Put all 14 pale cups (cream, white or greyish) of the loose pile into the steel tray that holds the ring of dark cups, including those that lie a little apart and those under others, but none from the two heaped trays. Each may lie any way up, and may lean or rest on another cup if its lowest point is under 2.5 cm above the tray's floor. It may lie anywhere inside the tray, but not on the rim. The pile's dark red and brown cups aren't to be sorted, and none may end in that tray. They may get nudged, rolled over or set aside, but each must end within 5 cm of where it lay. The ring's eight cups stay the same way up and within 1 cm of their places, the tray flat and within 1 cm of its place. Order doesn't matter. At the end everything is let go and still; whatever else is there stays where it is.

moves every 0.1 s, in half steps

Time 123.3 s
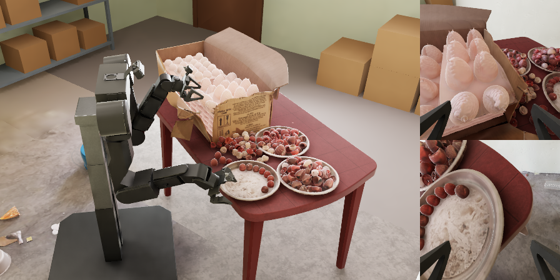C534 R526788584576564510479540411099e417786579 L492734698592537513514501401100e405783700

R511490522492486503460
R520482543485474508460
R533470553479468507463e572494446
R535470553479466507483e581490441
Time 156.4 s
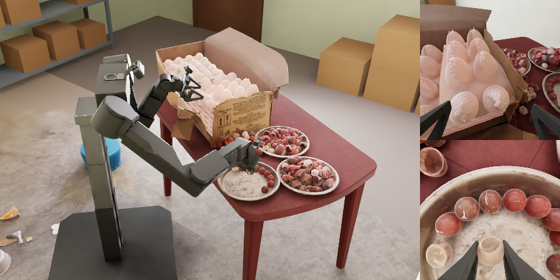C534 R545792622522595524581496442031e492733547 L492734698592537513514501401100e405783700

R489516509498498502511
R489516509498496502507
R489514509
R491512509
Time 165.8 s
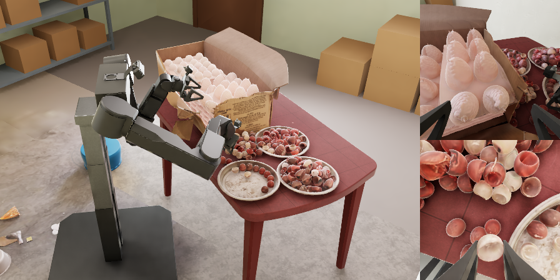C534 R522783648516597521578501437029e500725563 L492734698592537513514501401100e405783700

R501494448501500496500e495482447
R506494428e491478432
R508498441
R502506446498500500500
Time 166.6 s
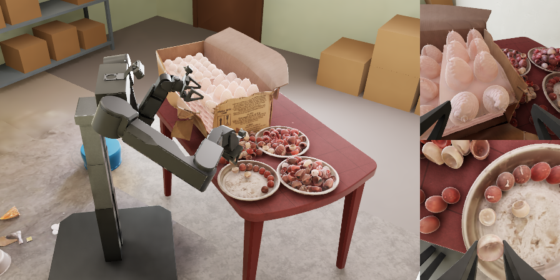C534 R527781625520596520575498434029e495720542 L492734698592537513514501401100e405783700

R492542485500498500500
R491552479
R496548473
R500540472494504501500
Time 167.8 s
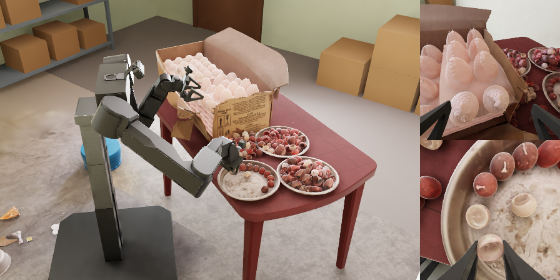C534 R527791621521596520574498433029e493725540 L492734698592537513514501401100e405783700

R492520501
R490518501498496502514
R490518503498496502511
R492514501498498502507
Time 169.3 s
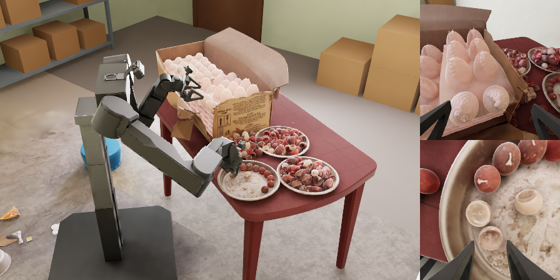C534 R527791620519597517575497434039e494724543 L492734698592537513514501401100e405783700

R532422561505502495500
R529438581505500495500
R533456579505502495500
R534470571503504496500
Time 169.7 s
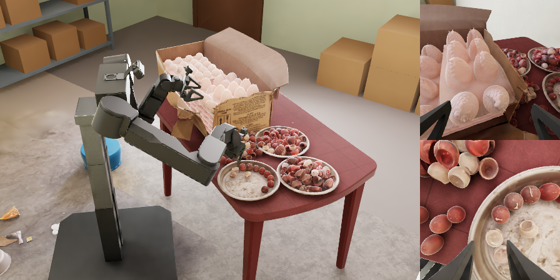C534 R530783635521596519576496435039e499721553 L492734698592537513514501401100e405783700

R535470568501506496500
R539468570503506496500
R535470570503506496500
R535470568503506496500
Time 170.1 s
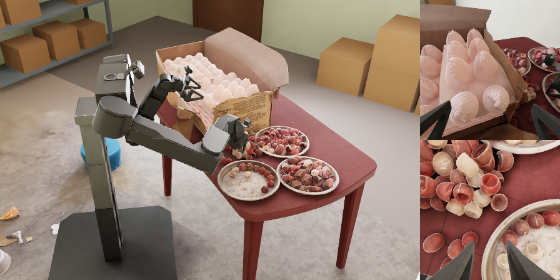C534 R535781648523596517574495433039e502720567 L492734698592537513514501401100e405783700

R537468570503506496500
R537468570503506496500
R537472570503506496500
R536480562502506498500
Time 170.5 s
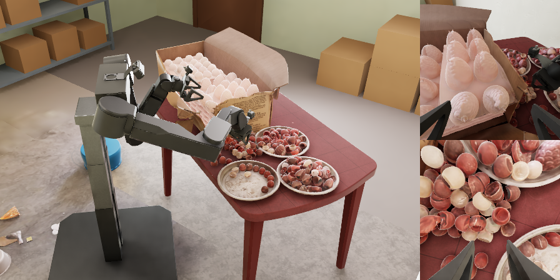C534 R540778661525595516572493431039e503718581 L492734698592537513514501401100e405783700

R533484551502506498500
R531482541502506498500
R523482525
R516492516
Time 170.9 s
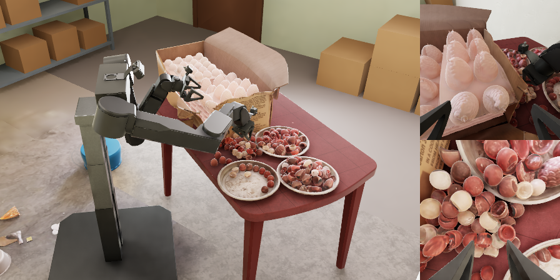C534 R543778667526595515571492430039e503717590 L492734698592537513514501401100e405783700

R513502510
R509508507
R505508509
R501510510
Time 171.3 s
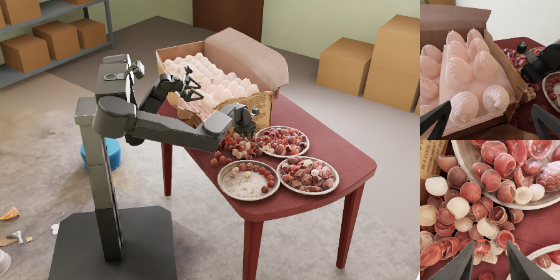C534 R546780668527595516571492430039e502717592 L492734698592537513514501401100e405783700

R501512508
R503510508
R501510506
R501504506
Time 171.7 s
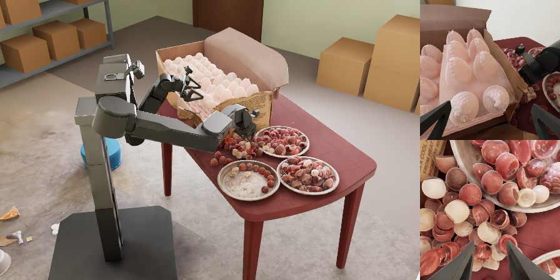C534 R546782669527595516570492429039e502718593 L492734698592537513514501401100e405783700

R499498506
R499496504
R497496504
R499496504
R499496506
R497496504
R497496504
R499496504
R500498502
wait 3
R500512500506502501495
R500524500510504499495
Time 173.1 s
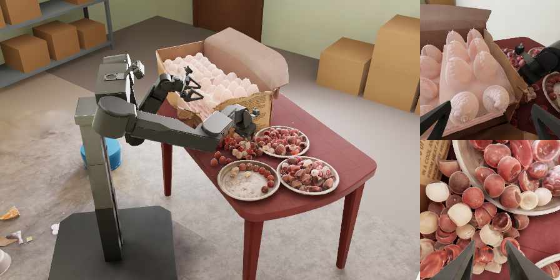C534 R546783671527594519570494429036e501719594 L492734698592537513514501401100e405783700

R497532494510506501500
R498530488508504503500
R499520490506504503500
R508516485
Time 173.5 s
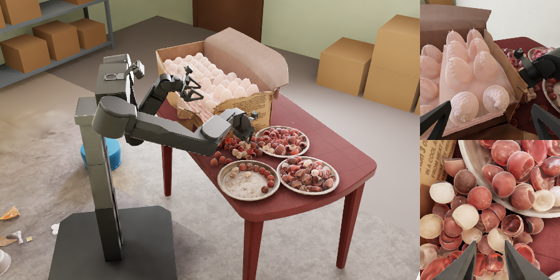C534 R545786673526593524569499428035e500723593 L492734698592537513514501401100e405783700

R508522485
R506526485
R504530484
R500530484
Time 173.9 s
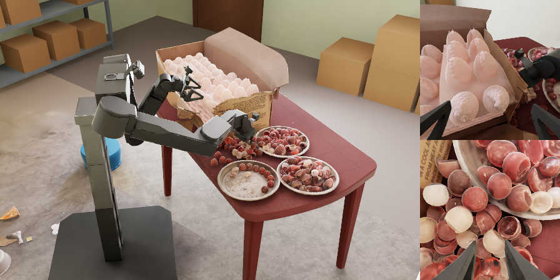C534 R546788672527593525568499427035e500724593 L492734698592537513514501401100e405783700

R500522484
R499512490
R501510490
R501510490
R501510490
R501508492
R499506494
R499506494
R498504498
R498504500
R498504500
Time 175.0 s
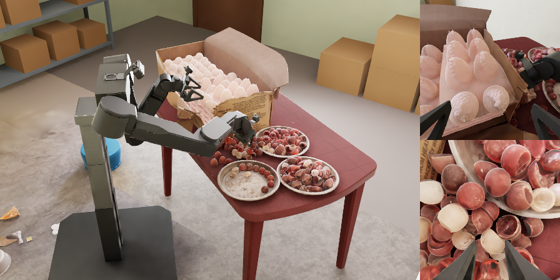C534 R546790671527593524568500427035e500724593 L492734698592537513514501401100e405783700

R498504498
hold
hold
R504494501
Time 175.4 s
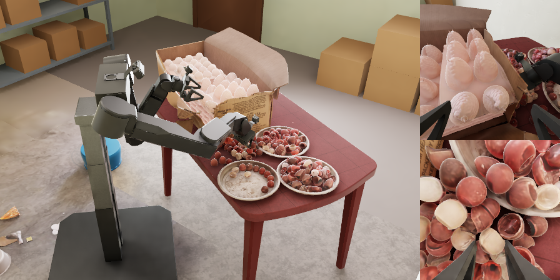C534 R545791671526594524568500427035e499725593 L492734698592537513514501401100e405783700

R506492501
R504492501
R504496501
R504496501
R502496500
R504496501
R504496501
hold
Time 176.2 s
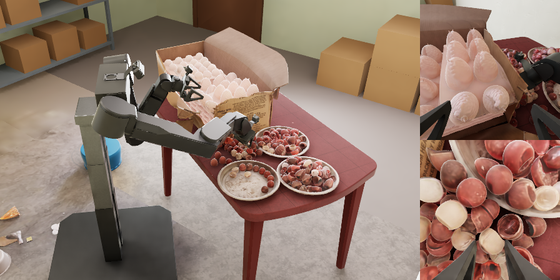C534 R546790671526593524568500427035e500725593 L492734698592537513514501401100e405783700

hold
R500500500500500500495
R500500500500500500495
R500500500500500500492
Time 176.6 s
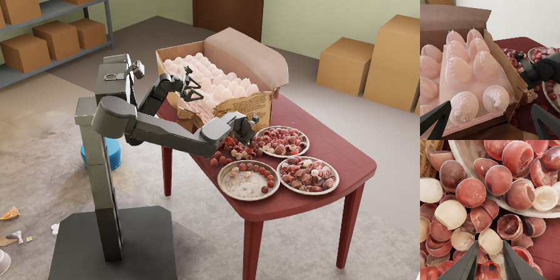C534 R546790671526593524568500427029e500725593 L492734698592537513514501401100e405783700

R500500500500500500492
R500500500500500500492
R500500500500500500492
R500500500500500500495
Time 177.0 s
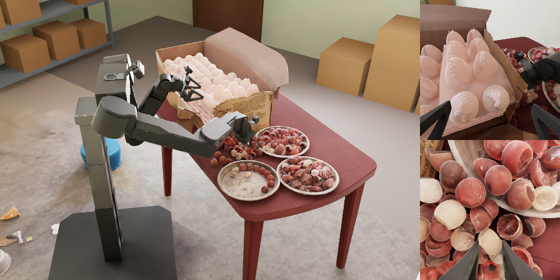C534 R546790671526593524568500427027e500725593 L492734698592537513514501401100e405783700

R500500500500500500506
R504484503
R507470505
R509460507
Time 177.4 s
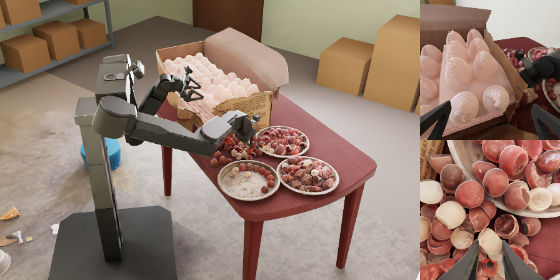C534 R547788671526594523568499427027e500723593 L492734698592537513514501401100e405783700

R505462507
R497466506
R495462507
R499470504
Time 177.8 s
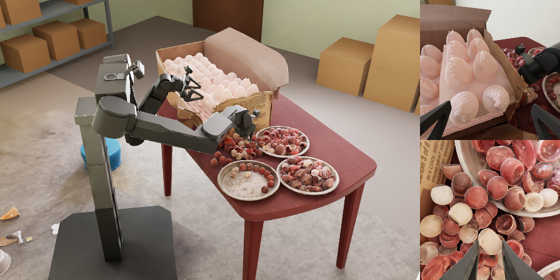C534 R546782672526594523569499428027e501720593 L492734698592537513514501401100e405783700

R504482499
R503496494
R503498492
R503496494
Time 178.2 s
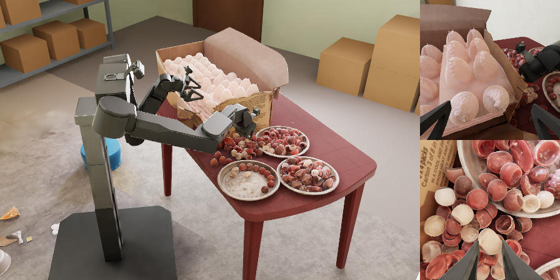C534 R546781672527593523569499428028e501719593 L492734698592537513514501401100e405783700

R501498496
hold
hold
hold
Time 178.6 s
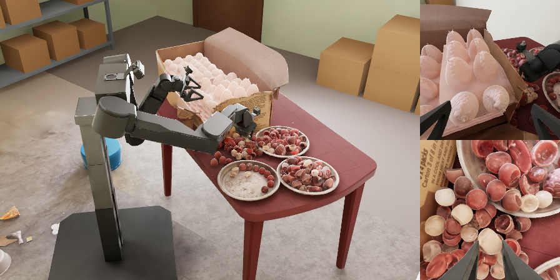C534 R547780672526593524568499427028e502719591 L492734698592537513514501401100e405783700

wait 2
R504490472500498498500
R508478445
R511478439
R512480441500496498500
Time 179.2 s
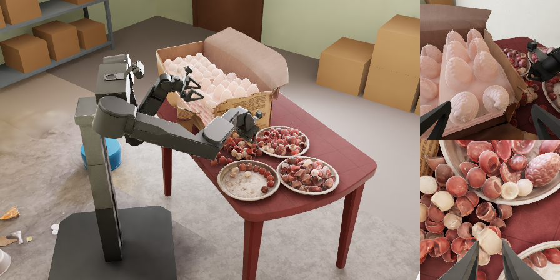C534 R548779661526594523568499427028e503719581 L492734698592537513514501401100e405783700

R503480448502492498500
R505484436500494498500
R510490447
R507498452500496498500e493510452
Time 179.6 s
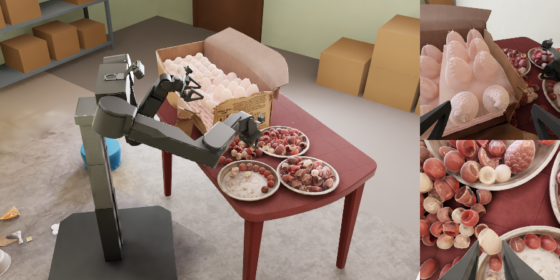C534 R550777649526593524570498429028e503718569 L492734698592537513514501401100e405783700

R503504452503494496500e489514448
R504514432502496498500
R502522440
R503518448
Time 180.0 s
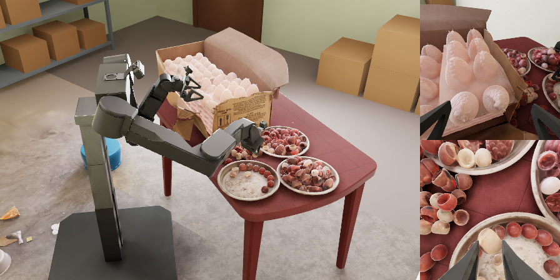C534 R552778637527593525571498430028e501719558 L492734698592537513514501401100e405783700

R499518451500494498500
R499524437500494500500
R505522438
R505526452498500500500e484518468
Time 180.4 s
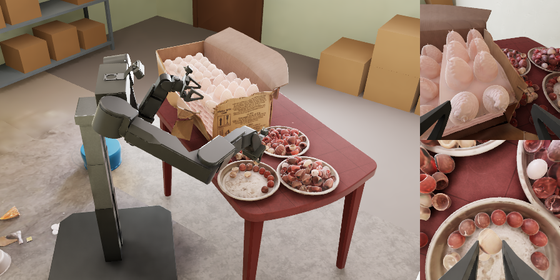C534 R552780627527593525573497432027e498720550 L492734698592537513514501401100e405783700

R500530468e485522478
R499536465500498502500
R504532456
R509522465498500500500
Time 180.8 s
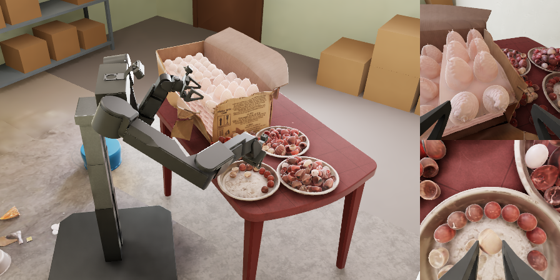C534 R552784622527593527575498434027e496722546 L492734698592537513514501401100e405783700

R503526480
R500528488
R497530490
R499528490
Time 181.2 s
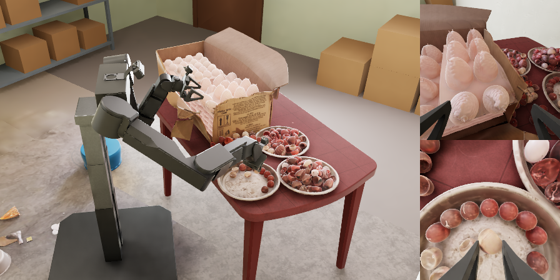C534 R553787620526592528575498434027e496723545 L492734698592537513514501401100e405783700

R501528490
R501528490
R497526492
R497520495
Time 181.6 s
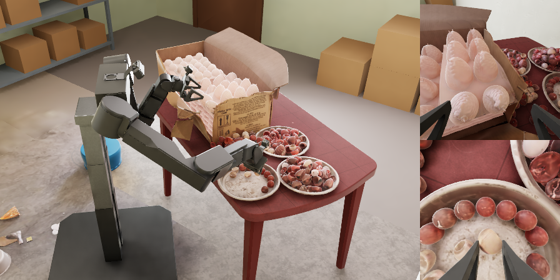C534 R553789619527592528575498434027e495724545 L492734698592537513514501401100e405783700

R496516497
R496514497498500500514
R496514497498500500509
R494514497496498501505
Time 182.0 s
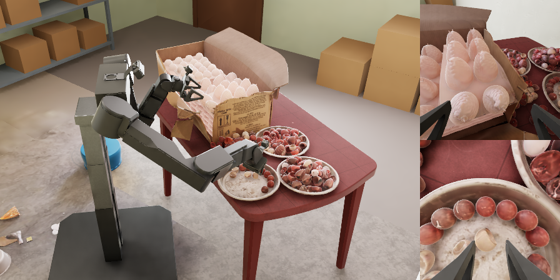C534 R553790619527592528575498434037e495724545 L492734698592537513514501401100e405783700

R496512499
R500506500
hold
hold
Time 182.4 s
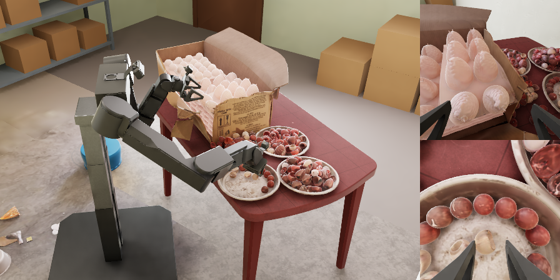C534 R553791618527593527575498434037e495724545 L492734698592537513514501401100e405783700

hold
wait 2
R505476507
R510452512
R509432540505500497500
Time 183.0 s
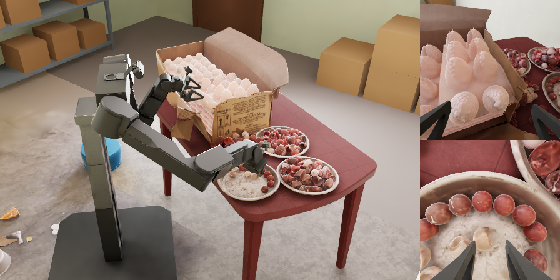C534 R553790617525594524575497434037e495723545 L492734698592537513514501401100e405783700

R503422565509500495500
R485442591512496498500
R479458604513494496500
R480468596512496498500
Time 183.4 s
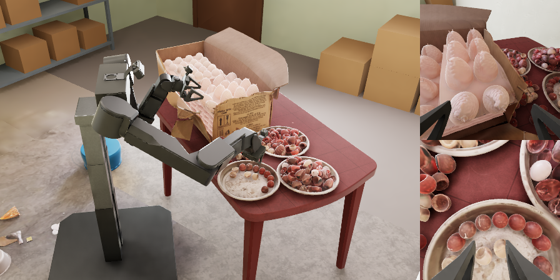C534 R552782628527592527574498432037e498722551 L492734698592537513514501401100e405783700

R483472593512498498500e507522551
R485474591510500497500e505524553
R479480592512500500500
R475486589510498499500
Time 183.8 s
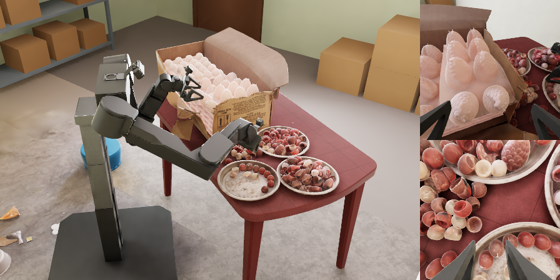C534 R549778644529590532574500433037e499725560 L492734698592537513514501401100e405783700

R482484582510500499500
R485484581510500499500
R486482583510500499500
R486482583510502499500
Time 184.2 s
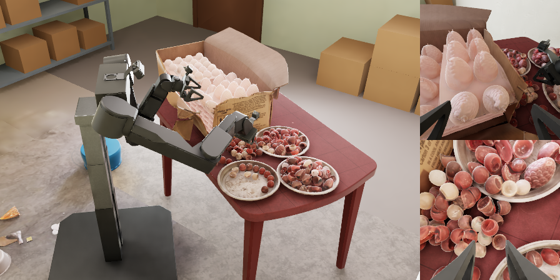C534 R546777660530588536574502433037e500727572 L492734698592537513514501401100e405783700

R488480583510502499500e495516562
R489486581510500499500e493516564
R487496577510502501500
R492504559506502501500
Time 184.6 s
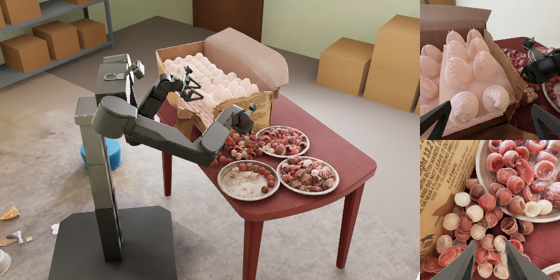C534 R544775673531586540574504433037e500728582 L492734698592537513514501401100e405783700

R493502550506502501500
R496500530
R497508522
R501512518
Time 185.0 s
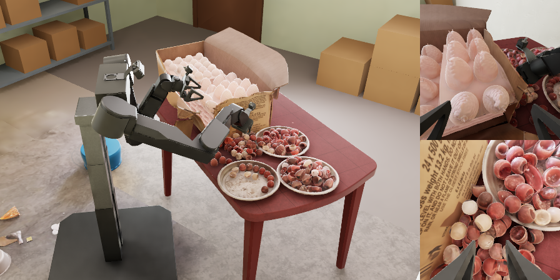C534 R544777678532586541573505432037e499729588 L492734698592537513514501401100e405783700

R499516518
R495514520
R496510518
R496510518
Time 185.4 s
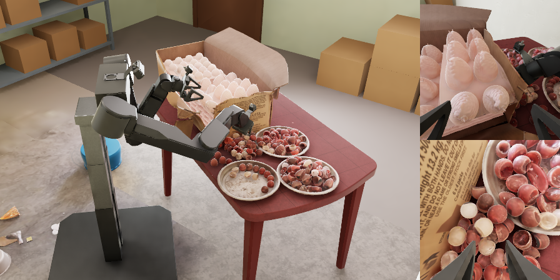C534 R545779680532585541573506431037e498730590 L492734698592537513514501401100e405783700

R496510518
R494510515
R494504513
R495500509
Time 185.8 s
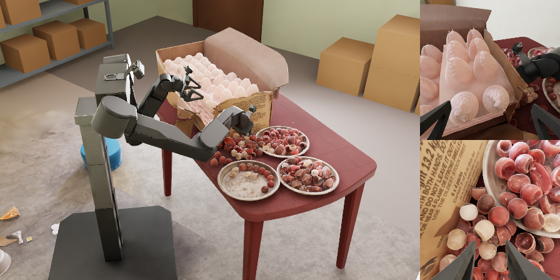C534 R545781681532586541572506431037e498730592 L492734698592537513514501401100e405783700

R495498509
R492498511
R494498511
R495498509
R497498506
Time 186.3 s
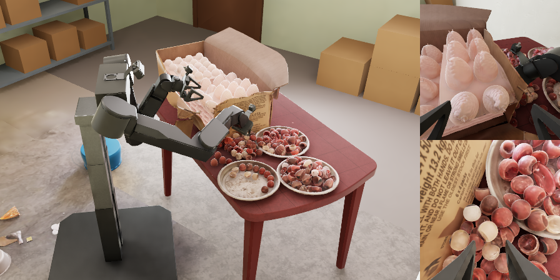C534 R544781682532585541573506432037e497730593 L492734698592537513514501401100e405783700

hold
hold
R503522508
R506546517
R504552513
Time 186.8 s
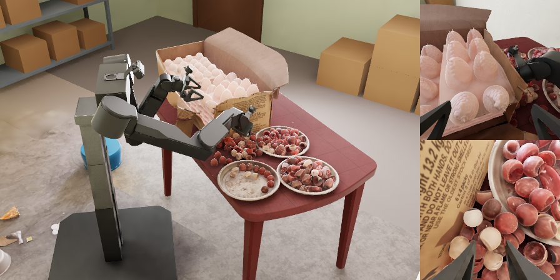C534 R545785685531585543573507432037e497731595 L492734698592537513514501401100e405783700

R503544505
R506522497
R505510495
R500502498500500498495
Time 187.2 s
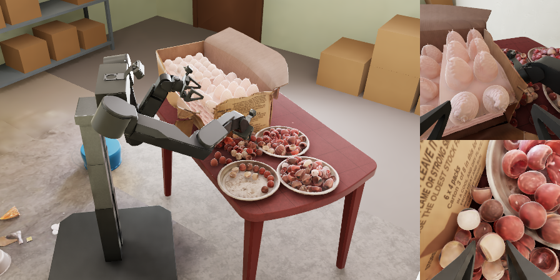C534 R546789685531585542572507431036e496732598 L492734698592537513514501401100e405783700

R500502500500498498495
R498502500500498500492
R500502498500500500495
R500502498500500500495
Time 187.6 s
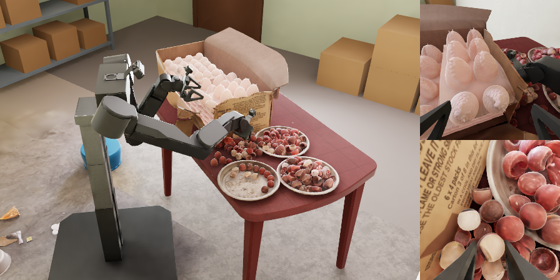C534 R546789685532585542573507432034e495732598 L492734698592537513514501401100e405783700

R504488501500500500506
R508472503
R509462505
R509456507
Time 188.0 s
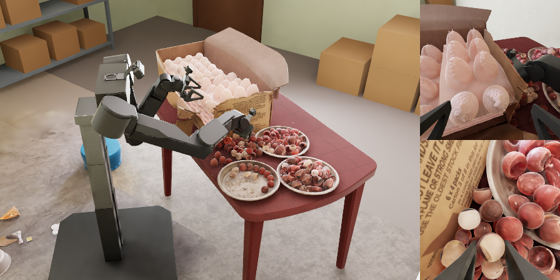C534 R546787685531586541573506432034e496731598 L492734698592537513514501401100e405783700

R507452507
R507450505
R508460503
R510472501
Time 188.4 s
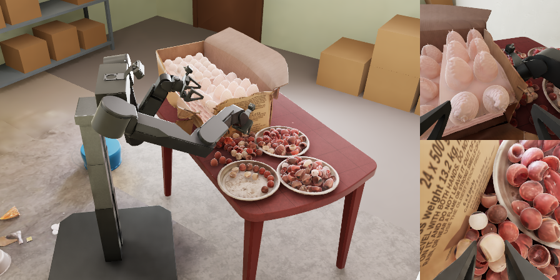C534 R545782687531585542574506433034e497729598 L492734698592537513514501401100e405783700

R510484497
R511486495
R511486495
R511486495
R511486495
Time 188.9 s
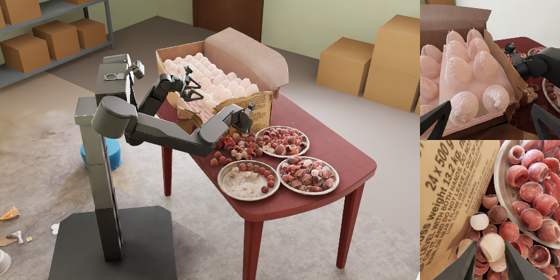C534 R545781688531585542574506433034e497729598 L492734698592537513514501401100e405783700

R511490495
R507496495
R503500496
hold
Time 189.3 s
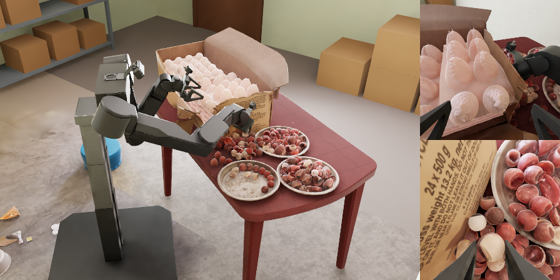C534 R546780687532585543574506433034e497729597 L492734698592537513514501401100e405783700

hold
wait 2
R494500471500498500500
R490500440498496502500
R494502441
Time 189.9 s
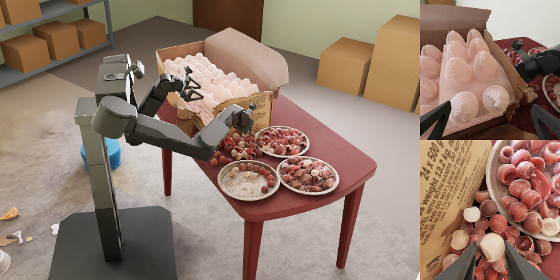C534 R546779680532585542574506433034e498729590 L492734698592537513514501401100e405783700

R488510444498496502500
R475508446500492502500
R474506438500492502500
R487510450
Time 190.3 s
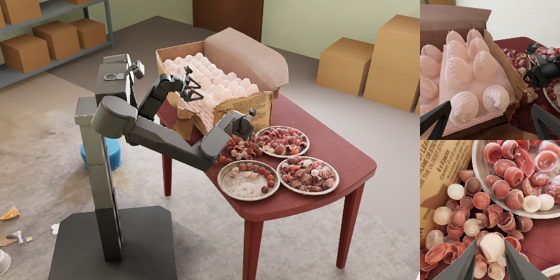C534 R544779669530586542575505435034e499731578 L492734698592537513514501401100e405783700

R486508456500496502500
R479506451500492502500
R475508434500492502500
R490512444e487518450
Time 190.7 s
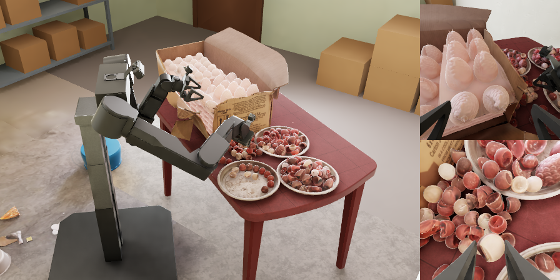C534 R542779658528586542577505437034e498732567 L492734698592537513514501401100e405783700

R487510452498496502500e484518453
R478506453500492502500
R479504436500492502500
R494510443
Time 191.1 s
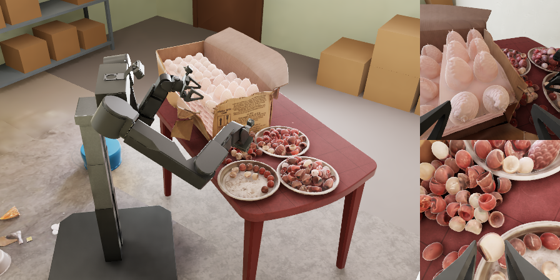C534 R540780647526587542580506440034e495733556 L492734698592537513514501401100e405783700

R491510448498498502500
R479508451498494502500
R477508434498494502500
R490512444
